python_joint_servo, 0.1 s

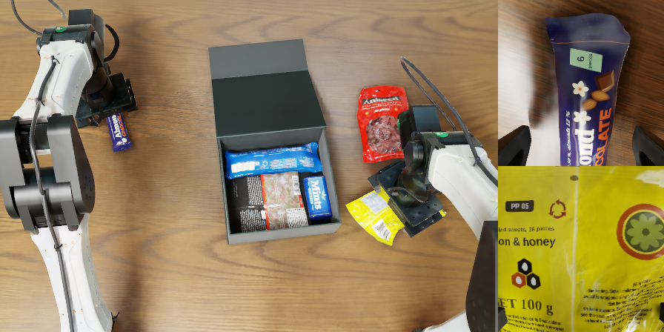R joints 2 99 55 -50 0 61, 266 -244 27, -6 0 -100, -86 -51 5, 77. L joints 4 136 109 -65 0 -14, 453 291 17, -1 0 -100, 34 -94 0, 66. Camera 32 27 901, 34 0 -94, 0 -100 0
right.servo_j([0.031, 1.725, 0.968, -0.873, 0.002, 1.069])
right.gripper.move(0.077)
left.servo_j([0.077, 2.370, 1.911, -1.129, 0.008, -0.248])
left.gripper.move(0.066)

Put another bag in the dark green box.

right.servo_j([0.000, 1.651, 1.131, -1.072, -0.004, 1.032])
right.gripper.move(0.076)
left.gripper.move(0.065)
